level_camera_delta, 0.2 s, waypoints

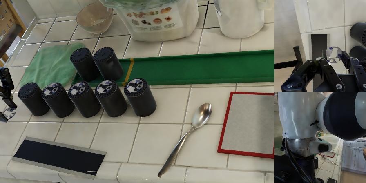R -526 584 598, -1 100 0, 39 1 92, 38. Camera 708, -23 70 68, 95 31 0

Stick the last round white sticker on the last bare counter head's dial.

R506492542500498500462
